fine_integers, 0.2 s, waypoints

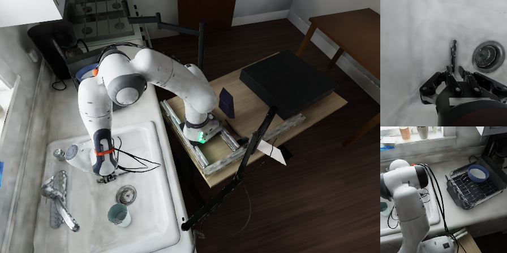R 508 -37 -160, -19 2 -98, 11 99 0, 36. Camera 336 534 922, -28 -49 -82, -87 49 0
50765,-3666,-15972,-1574,-29457,-117,3611

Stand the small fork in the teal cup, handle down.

51548,-3725,-16867,-1552,-29607,-119,3640
